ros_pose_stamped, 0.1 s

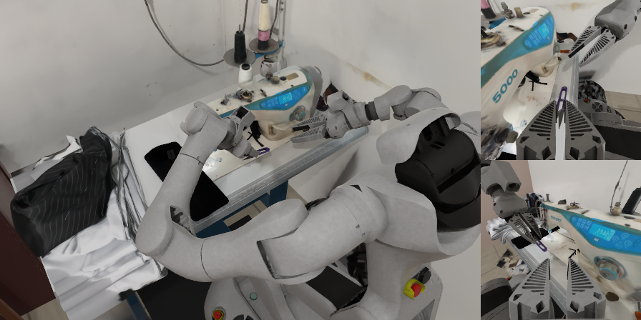R 468 -208 135, 63 57 -53, 67 -74 1, 46. L 498 -54 116, 12 -60 -79, -99 -16 -3, 20. Camera -185 477 1000, 56 -39 -73, -58 -81 -1
right_pose: {position: {x: 0.4677, y: -0.2079, z: 0.1348}, orientation: {x: -0.815, y: -0.318, z: -0.452, w: 0.173}}
right_gripper: {position: 0.0458}
left_pose: {position: {x: 0.4980, y: -0.0541, z: 0.1163}, orientation: {x: 0.717, y: -0.618, z: 0.256, w: 0.197}}
left_gripper: {position: 0.0202}

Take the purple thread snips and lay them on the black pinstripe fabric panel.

right_pose: {position: {x: 0.4757, y: -0.1902, z: 0.1445}, orientation: {x: -0.795, y: -0.366, z: -0.443, w: 0.194}}
right_gripper: {position: 0.0459}
left_pose: {position: {x: 0.4906, y: -0.0213, z: 0.1324}, orientation: {x: 0.715, y: -0.630, z: 0.240, w: 0.184}}
left_gripper: {position: 0.0000}
